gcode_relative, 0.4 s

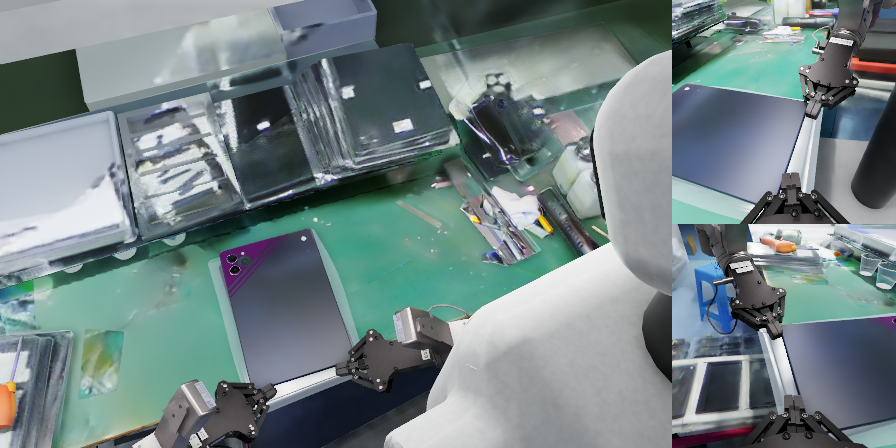R 218 129 20, 32 87 -37, 94 -33 3, 0. L 235 236 23, 18 -92 -34, -98 -18 -3, 0. Camera -5 251 846, 47 -23 -85, -45 -89 0

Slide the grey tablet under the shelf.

T1 G91 G1 X8.8 Y-2.7 Z0.0 A-0.3 B0.0 C-1.4 S0.5
T2 G91 G1 X6.8 Y-3.0 Z-0.5 A0.1 B0.2 C1.1 S0.5
